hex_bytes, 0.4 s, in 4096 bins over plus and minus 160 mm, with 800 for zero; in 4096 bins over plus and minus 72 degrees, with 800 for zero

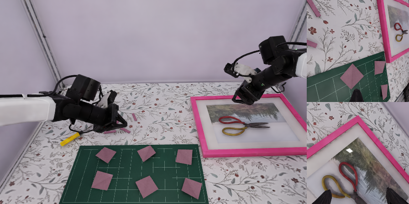R 293 459 587, -29 80 52, 63 -24 73, 70. L -124 504 493, 65 69 31, 76 -63 -19, 0. Camera 635, -3 64 77, 100 5 0

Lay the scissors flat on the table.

4B37EFA01A6E8C766447A6A56C79FC81C6FB70BFFF
